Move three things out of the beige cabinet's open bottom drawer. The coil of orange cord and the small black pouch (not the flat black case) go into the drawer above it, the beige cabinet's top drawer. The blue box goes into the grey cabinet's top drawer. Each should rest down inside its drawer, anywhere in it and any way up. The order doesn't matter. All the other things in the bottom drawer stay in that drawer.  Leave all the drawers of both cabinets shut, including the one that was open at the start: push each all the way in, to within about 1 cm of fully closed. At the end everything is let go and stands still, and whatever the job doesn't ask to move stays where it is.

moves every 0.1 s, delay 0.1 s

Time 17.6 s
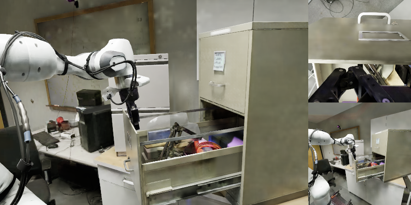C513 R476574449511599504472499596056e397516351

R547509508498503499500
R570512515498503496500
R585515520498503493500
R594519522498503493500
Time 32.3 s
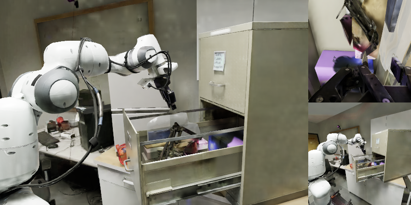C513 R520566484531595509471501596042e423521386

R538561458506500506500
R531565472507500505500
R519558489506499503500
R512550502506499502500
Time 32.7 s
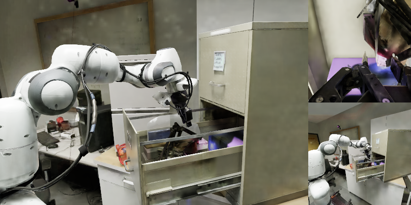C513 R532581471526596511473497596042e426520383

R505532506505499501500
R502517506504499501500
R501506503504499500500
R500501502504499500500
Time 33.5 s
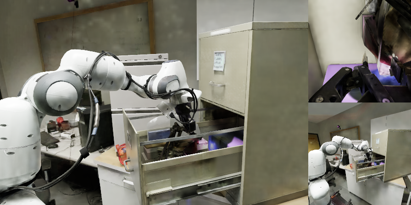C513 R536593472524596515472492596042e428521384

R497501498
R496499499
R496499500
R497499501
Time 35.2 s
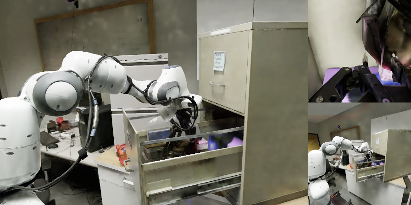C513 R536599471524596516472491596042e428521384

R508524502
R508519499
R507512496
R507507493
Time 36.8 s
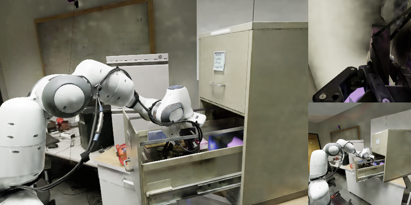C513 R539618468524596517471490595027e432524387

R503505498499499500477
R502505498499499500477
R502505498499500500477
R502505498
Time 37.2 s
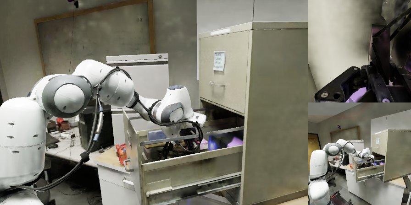C513 R539618468524596517471490595023e432524387

R502505498
R502505498
R502505498
R502505498
R502505498
R502505498
R502505498
R502505498
R502505498
R502505498
R502505498
R502495498
R502486498
R501470498
R500454498
R497428499
R494408499
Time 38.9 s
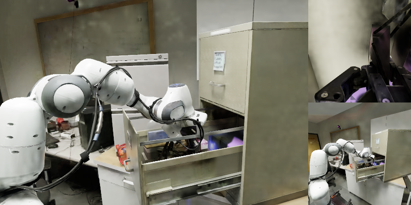C513 R540614467523596517471491595023e432523386

R490395499498501497490
R487389499497503495490
R482391505497505494490
R478394511498507494490
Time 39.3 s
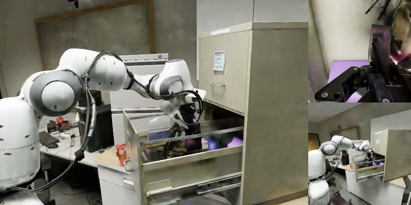C513 R539588467525595516470492595023e428521382

R472404526501508494490
R468411538503509494490
R462424551504509495490
R458433560505509496490
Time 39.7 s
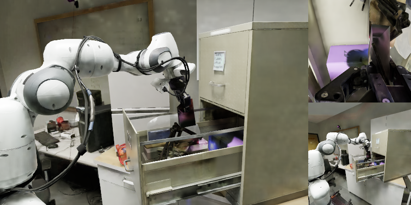C513 R531562475531593518474490596023e424520382

R456447568506510497490
R457457573506510498490
R458480574504511499490
R459498573502512500490
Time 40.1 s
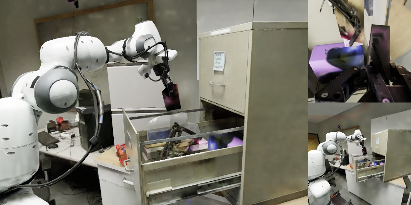C513 R516549495533592522479484596023e423521388

R462523566498513501490
R465540558496513501490
R470553548494513501490
R472559540493513501490
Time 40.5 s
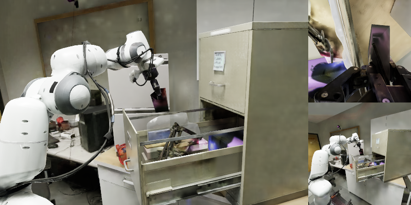C513 R503560515532593518488485598023e425527400

R473562532493513500490
R473563528493512500490
R473563525494512499490
R473565523495512498490
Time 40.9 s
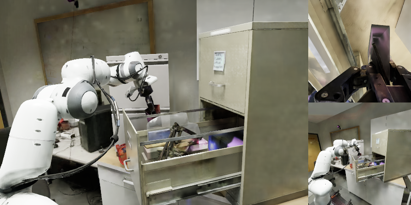C513 R494585525529595507497493600023e425534411

R474567521496512498490
R474569519497512497490
R477566516498511497490
R480562514500511497490
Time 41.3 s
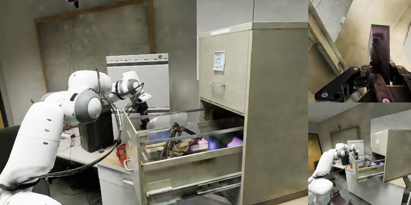C513 R485611531527596498507500600023e425541419

R485553510502510497490
R489546507503510497490
R492540505504509497490
R494536504504509497490
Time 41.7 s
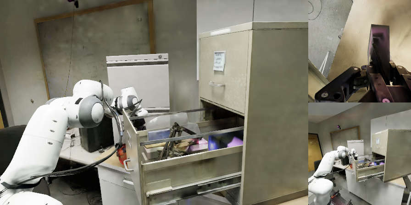C513 R480633534526596496515500599023e425547424

R495530503504507497490
R496524503504506497490
R497516503503505497490
R498510503502504497490
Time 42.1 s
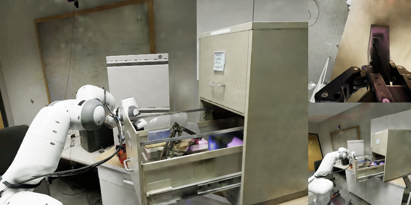C513 R479647534525597497520498598023e425550426

R499504504502503497490
R499500505502503497490
R499499505502503497490
R499502504502503497490
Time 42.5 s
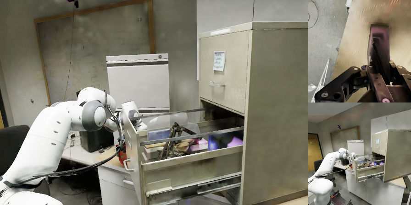C513 R479651534525597497521498598023e425551427

R499502504502502497531
R499501504502502497531
R499501504501502497531
R499498503501502497523
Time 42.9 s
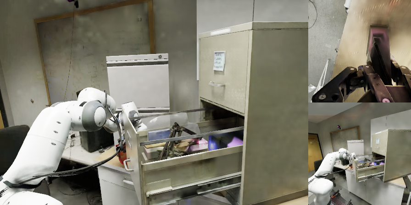C513 R479653534525597498521497598035e425551427

R499494504501502497514
R498490504501502497505
R498490503501502497500
R499491502
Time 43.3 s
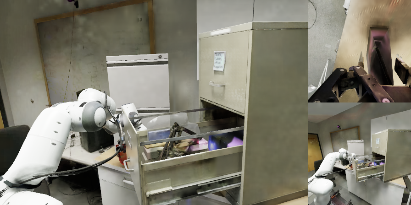C513 R478654534526597498522496598054e425552428

R500492501
R502495499
R502498498
R501500498
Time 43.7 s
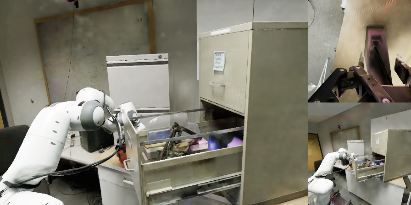C513 R478652535528596499523495597054e424551427

R500501498
R499501498
R499501498
R499501498
R499501498
R499501499
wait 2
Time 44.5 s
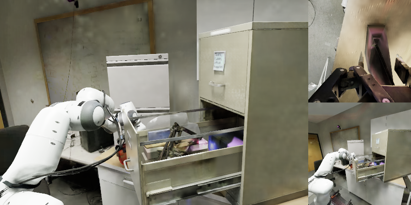C513 R479652535528596498523495597054e424551427

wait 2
R496488501
R492475501
R487457501500499500534
R483442502500498500534
R480428504502494499530
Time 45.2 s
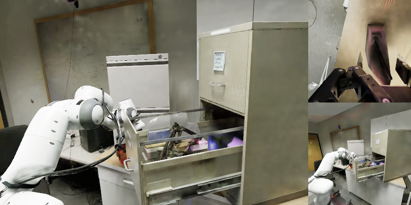C513 R477646535528596498523496597061e423548426

R479419506503491499522
R485413507508490500513
R491410507512489501505
R501410506516490504500
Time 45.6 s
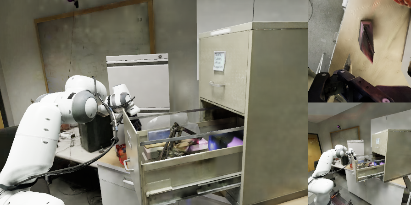C513 R472621538530595505516490598088e420540419

R505412505520490507500
R510414506524490508500
R513415506527490508500
R514416507529490508500
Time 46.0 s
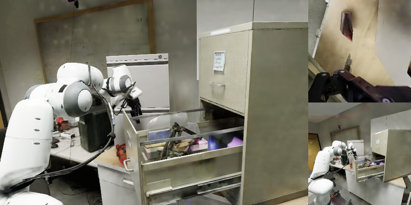C513 R474593541525593526509471595087e420531409

R514416508531490508500
R515415510532491507500
R516415512533492506500
R518415514534493504500
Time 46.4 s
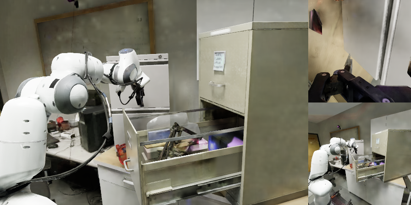C513 R479566544514582555504444583087e421526399

R520415517535494503500
R521422517533495502500
R521427518531497502500
R520440517526498501500
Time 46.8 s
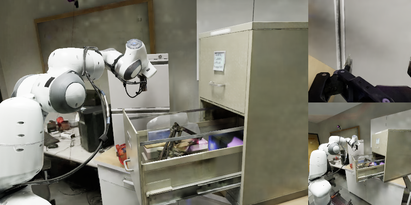C513 R484540548506560580502420560087e422524395

R518451516521499501500
R515469513514500500500
R513483511509501500500
R512491510506501500500
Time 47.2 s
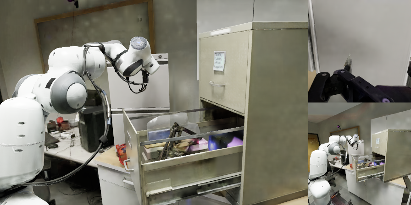C513 R486527550504545589502411545087e423524394

R512495509505501500500
R512495508505501500500
R512495507505502500500
R511496506503502500500
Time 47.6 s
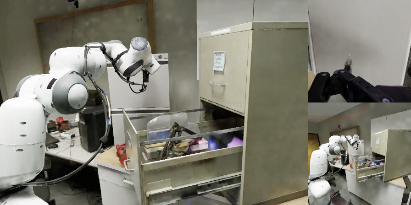C513 R487526551504543590502410543087e424524395

R507498505
R503498503
R500498501
hold
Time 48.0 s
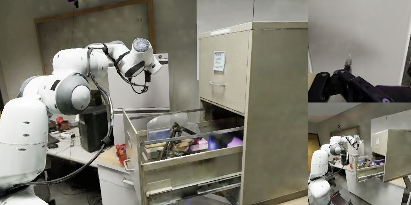C513 R489526552505541591502409541087e425525397

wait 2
R499501499
R499501499
R499501499
R499501499
R499501499
R499501499
R499501499
R499501499
R499501499
R499501499
R499501499
R499501499
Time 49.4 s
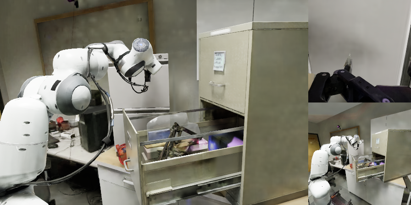C513 R489525553505540591503409540087e425525397

R499501509
R499501520
R500501529
R502500536
R505499533
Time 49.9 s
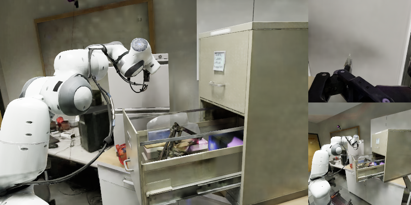C513 R487526556505542591503409541087e426527399

R508499528
R508498522
R508498518
R506498517
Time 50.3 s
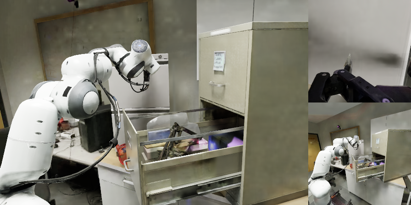C513 R488526562505541591503409541087e428531405

R506498516
R505499516
R505499516
R505500513
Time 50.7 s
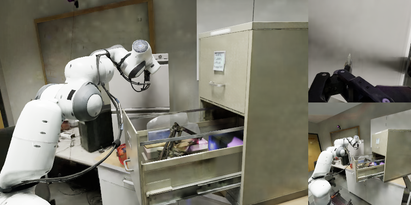C513 R488526566505541591503409541087e429534408

R505498510
R504497507
R504496506
R504496506
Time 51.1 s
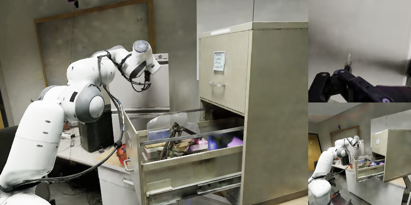C513 R488527567505541591503409541087e430535410

R504496506
R504496506
R503496506
R503509503498500499500
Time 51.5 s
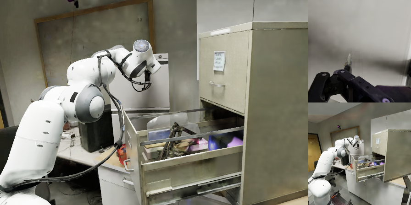C513 R488527567505542591503409542087e430535410

R503521500495500500500
R503536497491500500500
R502550493487500500500
R502560491484500501500
R502571488481500501500
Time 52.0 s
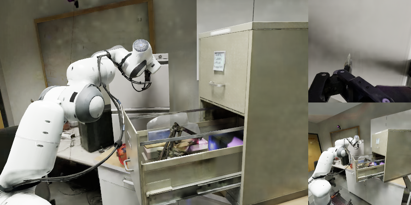C513 R489527567506543590502410543088e430535410

R501571482482499502500
R501572477482498502500
R500572472483498502500
R500572466483498502500
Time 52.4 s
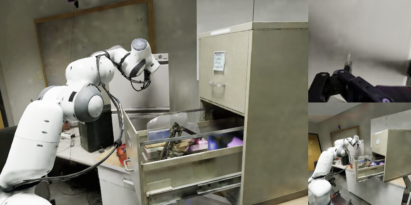C513 R489527566507544589503410544088e429535410

R500572462483497502500
R500572459484497502500
R499572451484497502500
R499572444484497502500
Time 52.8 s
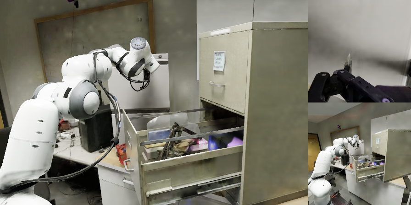C513 R488527562508545589503411545088e427531405

R498572437484497502500
R498572432484497502500
R498572429484497502500
R498572427485497502500
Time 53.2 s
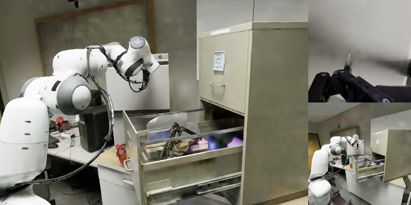C513 R488527553508546589503411546088e424525397

R498572426485497502500
R497572425485497502500
R497572425485497502500
R497572426485497502500
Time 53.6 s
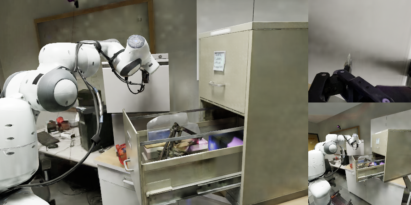C513 R487527540508546588503411546088e419520387

R497572426485497502500
R497572425485497502500
R497572428485497502500
R497572431485496502500
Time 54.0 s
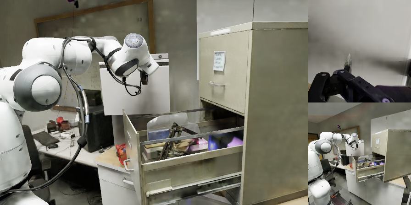C513 R486527528508546588504411546088e413517377

R498572439485496502500
R498572446486496502500
R499572452486496502500
R499572455486496502500
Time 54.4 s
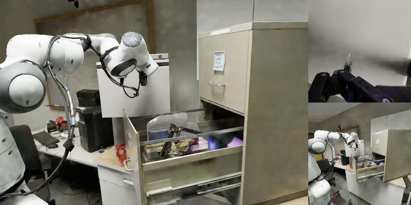C513 R486527517508546588504411546088e409515369

R499572457486496502500
R499572458486496502500
R499572463486496502500
R499572467486496502500
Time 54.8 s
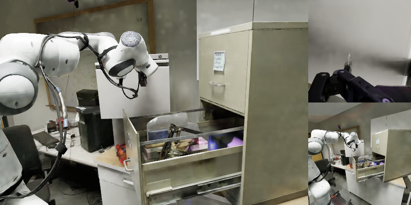C513 R486527512508546588504411546088e407515365

R500572472486496502500
R500572475486496502500
R500572476486496502500
R500572477486496502500
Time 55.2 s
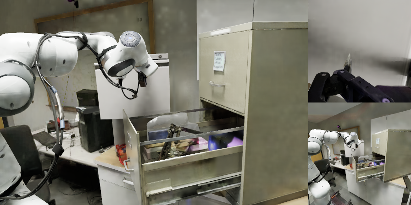C513 R486527511508546588504411546088e406515364

R500572477486496502500
R500572477486496502500
R500559481489496501500
R500546485493496501500
R501530491498496501500
R501514496502496500500
R501505497504497500500
R501495499506497500500
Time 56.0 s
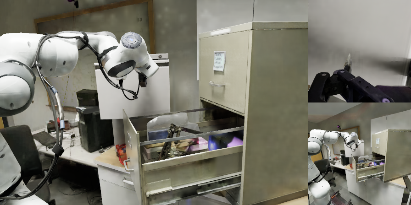C513 R486527511507545589503410544088e406515364

R501496487504497500500
R500497476501497499500
R499510463496494499460
R497522453491491499460
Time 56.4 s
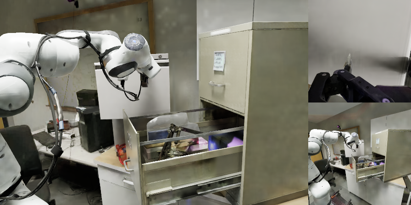C513 R487526508505543590504410543086e406515363

R498546444482486499460
R501564440476482499466
R502577439473478500475
R503583441473476502485
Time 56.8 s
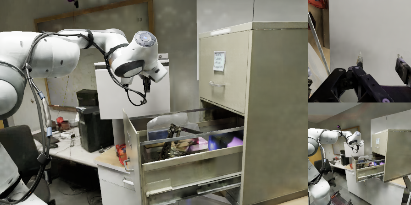C513 R488539494493559581498419559052e406515359

R504581445475475503494
R505576450477475504500
R503565469484479503500
R501556487489484502500
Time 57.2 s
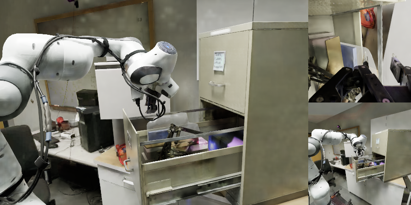C513 R488564476474577559486437576041e411515362

R496547507494489501500
R492542518497492500500
R490536523499494499500
R490532525501496498500
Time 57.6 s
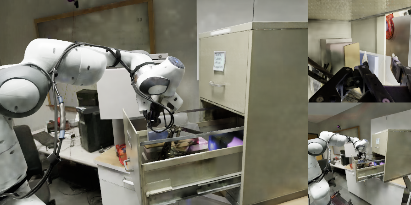C513 R487580476466580549481443580041e416516368

R493520518502497498500
R496510511503498498500
R498502505504499499500
R499498503504499499500
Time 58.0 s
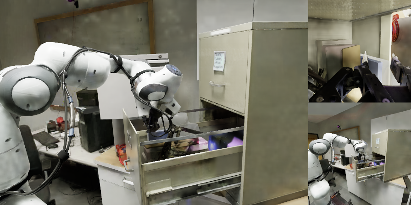C513 R485587481466582546479445581041e418516372

R498498503504499499500
R498498503504499499500
R498498502504499499500
R497499500
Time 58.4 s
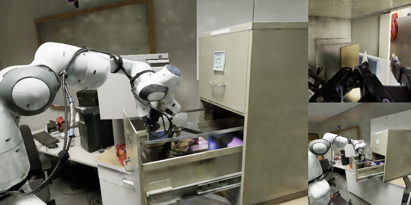C513 R486587482466581548479444580041e418516372

R497499499
R497498498
R498498499
hold
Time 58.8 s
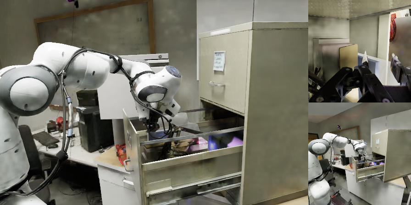C513 R485586482466580549478442579041e417516371

hold
hold
hold
hold
